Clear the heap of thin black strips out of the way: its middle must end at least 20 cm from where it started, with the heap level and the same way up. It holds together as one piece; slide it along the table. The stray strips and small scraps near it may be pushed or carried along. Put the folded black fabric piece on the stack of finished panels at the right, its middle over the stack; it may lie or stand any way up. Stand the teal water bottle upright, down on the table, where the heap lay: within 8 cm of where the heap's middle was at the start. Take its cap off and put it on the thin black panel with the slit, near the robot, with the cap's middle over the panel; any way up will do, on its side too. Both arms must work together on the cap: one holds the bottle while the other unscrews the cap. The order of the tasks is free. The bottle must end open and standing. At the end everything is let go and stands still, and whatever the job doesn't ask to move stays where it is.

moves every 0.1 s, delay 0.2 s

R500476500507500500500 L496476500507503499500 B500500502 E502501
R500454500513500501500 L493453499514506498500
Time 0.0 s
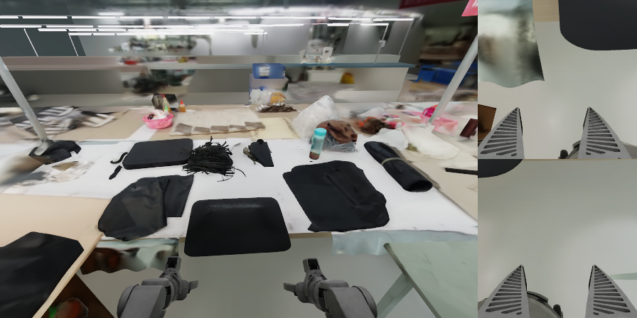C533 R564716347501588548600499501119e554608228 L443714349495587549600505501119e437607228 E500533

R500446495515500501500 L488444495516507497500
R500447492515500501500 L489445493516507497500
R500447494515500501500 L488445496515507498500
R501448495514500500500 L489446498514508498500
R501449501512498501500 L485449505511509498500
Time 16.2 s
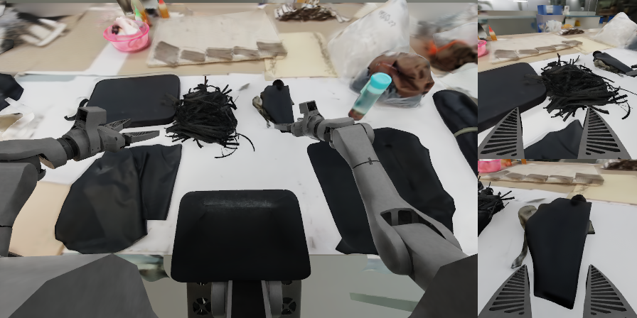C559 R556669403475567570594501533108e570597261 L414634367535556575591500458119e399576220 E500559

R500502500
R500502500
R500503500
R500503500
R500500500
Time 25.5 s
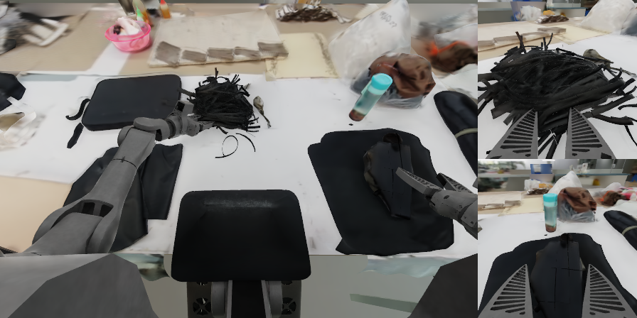C558 R636629322515553583599500483106e566583190 L468666408543559569585501447055e420588269 E500559

R490491549506503499507 L537500523499499499500
R489490550507503499506 L537500523499498500500
R491494549506504499508 L538500523
R492496548505504499505 L539501523499499499500
R495502547504504499500 L536501522
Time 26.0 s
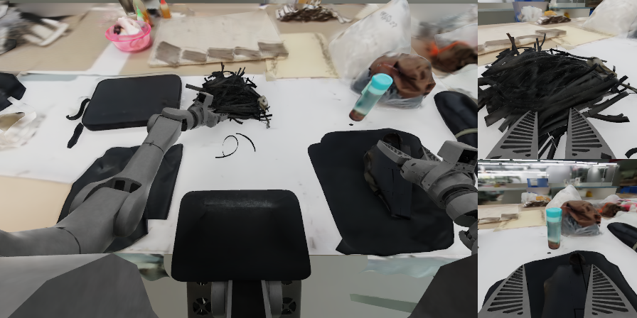C558 R630627346520545587597500477116e562592204 L484666419540559570586501450055e432585281 E500559

R497509546502505500500 L535501520500499499500
R499514545501505500500 L527499513
R500517545500505500500 L521498507
R502519544500506500500 L509491500
R501518546501506500500 L501484494
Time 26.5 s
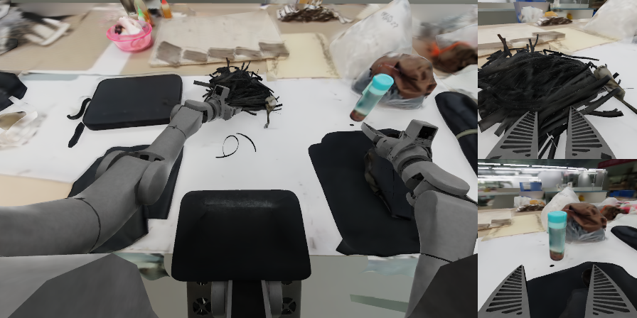C558 R628634367528543586595500469117e559598223 L498666428539559571587500451055e440581291 E500559

R501519544501506501500 L491480484
R502520543500505501500 L484477477
R504519540500504501500 L476473475499504501505
R506518538 L470472474499506501505
R509517534501502500500 L460471478499508500513
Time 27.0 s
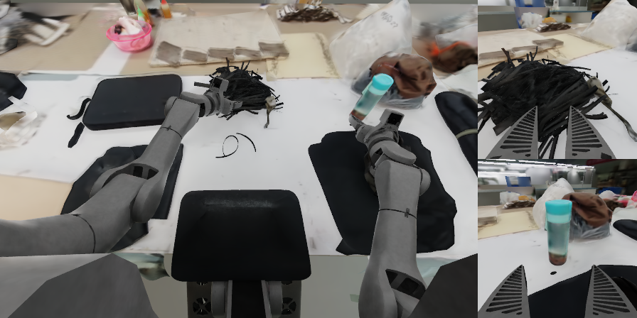C558 R630646387536545582592500460117e558600242 L495652422542558570586500449056e434584284 E500559

R512517532 L459472479499511500511
R507508520 L452471482500512501516
R504500509 L451470482500512501512
R502497502 L450469484500512501516
R501498501 L451467485500513500511
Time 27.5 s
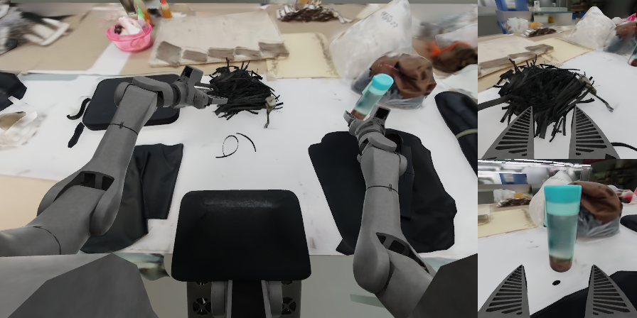C558 R633653398537544582591500458117e559599255 L475636412555558561575499434078e415580278 E500559

R501498501 L450466486501513500516
R501498501 L449466487501512501512
R501498501 L450466487501512500516
L451464487501512500511
L451464487501512500516e480451517
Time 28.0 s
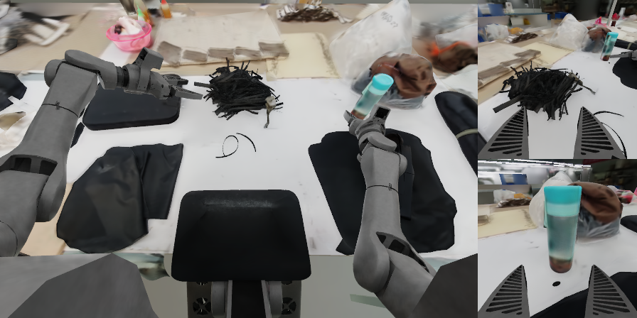C558 R633653398537544582591500458117e559599255 L453620403568557547557499418102e399564279 E500559

L452463487501513500511e480429524
L460473497502506501506
L470478508503499502500
L493493502
hold
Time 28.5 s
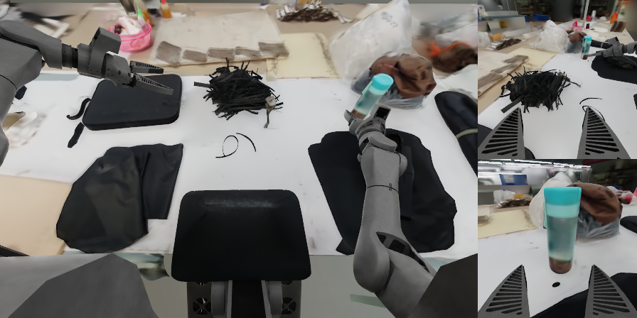C558 R633652398537544582591500458117e559599255 L436607399574556537544501410116e393545285 E500559

hold
L501501499
L501501499
hold
hold
R508506511
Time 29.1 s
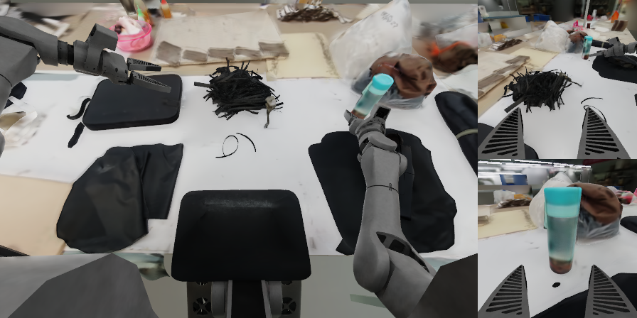C558 R633652398537544582591500458117e560598257 L436607399574556536544500410116e392544285 E500559

R517510523
R520510528
R518507528
R515506526
R514505525
R513504524
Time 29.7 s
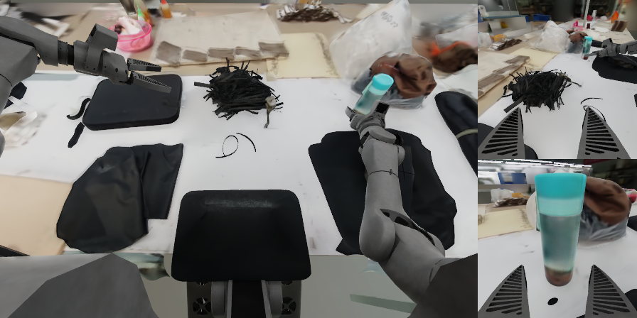C558 R640657410537544582591500459117e566595269 L436607399574556536544500410116e392544285 E500559

R512504524
R507502515500500499460
R502499507500500499460
R499501501500499500460
R499502500500500500460
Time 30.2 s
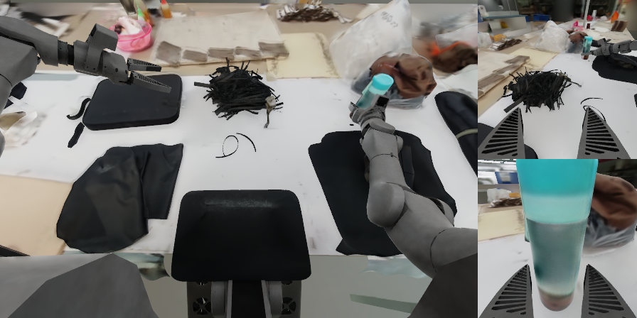C558 R645658418538543582591500458079e570589280 L436607399574556536544500410116e392544285 E500559

R499502500500500500460
R499502500500500500460
R497491497
R495480495
R495475492
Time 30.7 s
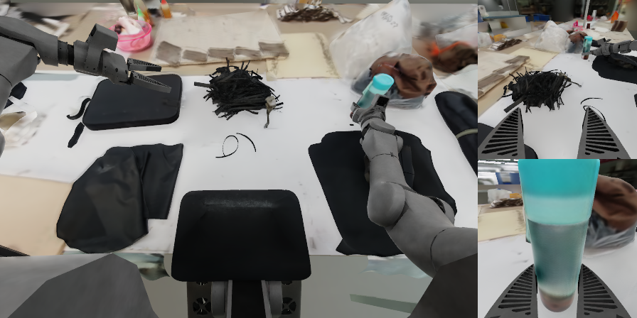C558 R645656419537543582591499459079e570590279 L436607399574556536544500410116e392544285 E500559

R495477491
R496488494
R498499497
R498505498
R498504498
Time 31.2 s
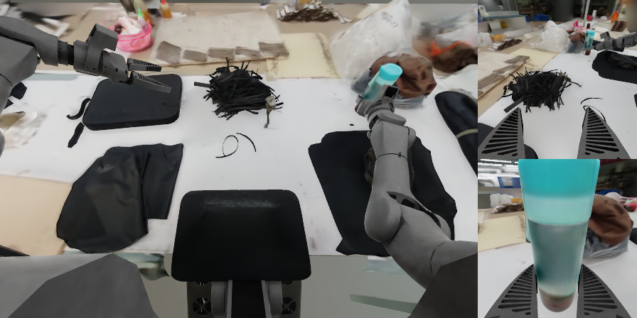C558 R644646416538543582591499459079e568593274 L436607399574556536544500410116e392544285 E500559

R498504498
R499504498
R499502499
hold
hold
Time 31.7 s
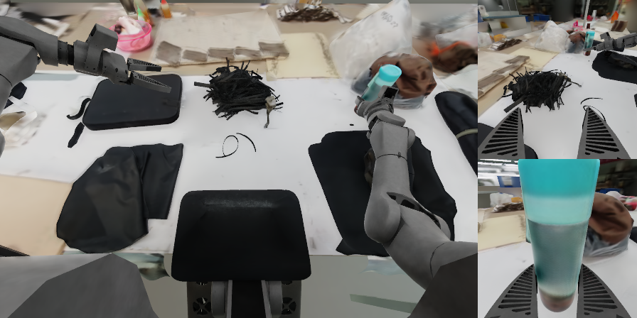C558 R643647416537543582591500459079e567594272 L436607399574556536544500410116e392544285 E500559

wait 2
R479496491500495500490
R458491481500491500490
R447492475499489501490
R447494473499489501490
R448493474499489500490 Le498489502
R448493475499489500490 Le497487502
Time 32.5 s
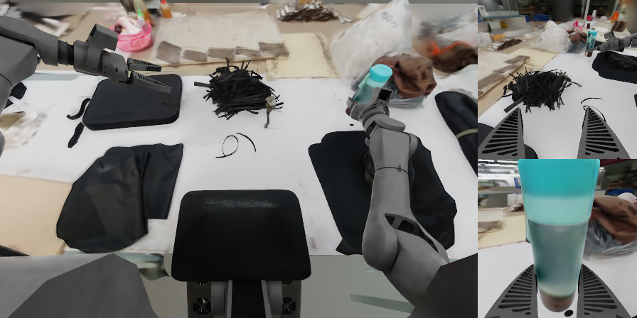C559 R625642408526543587596500472079e564598259 L436607398574556536544500410116e392543285 E500559

R447494479500489500490 L493495503
R446496482500490500490
R445499487499491500490 L502504498
R445500492500491500490 L502503499
R445500496500492500490 Le499489503
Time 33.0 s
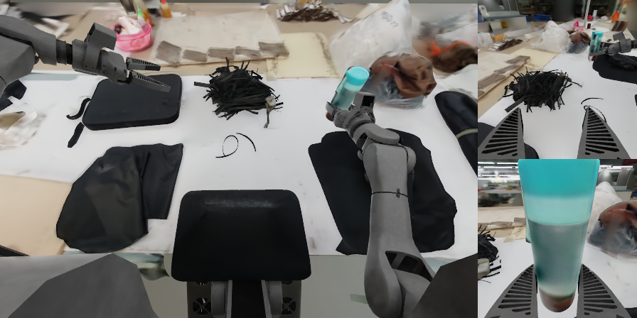C559 R597639399510543590599500489079e561600244 L436608398574557536544500410116e391540286 E500559

R445500498500492500490 Le498488503
R445500500500493500490 L495495503
R446502500500493499490
R445501500500493499490 L501504498
R447500500500493499490 L501503498
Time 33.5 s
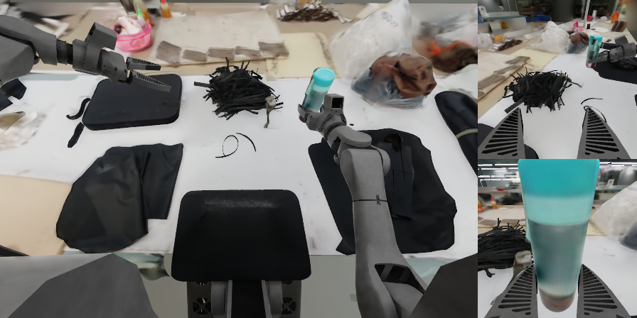C559 R566639398496544590600501504079e556600238 L436606399574556536544500410116e391538286 E500559

R447499501500493500490
R447500501500493500490 Le500491503
R446499503501493500490 Le500491504
R446498503501493499490 L496495503
R446497504501493499490
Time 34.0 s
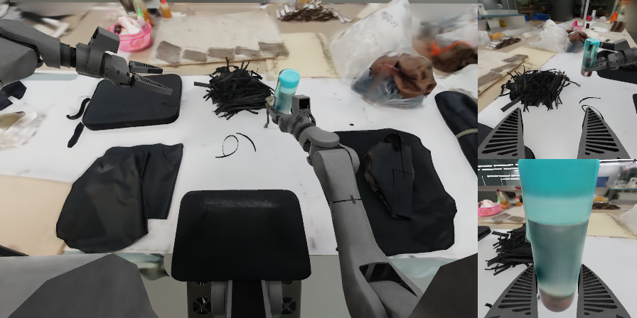C559 R537641397484544588598501518079e551599237 L436607398574557536544500410116e391537287 E500559

R445497504501493500490 L501504498
R446497505501493500490 L501503499
R445496505501493500490
R447496506501493499490
R447497508501493499490 Le500492503
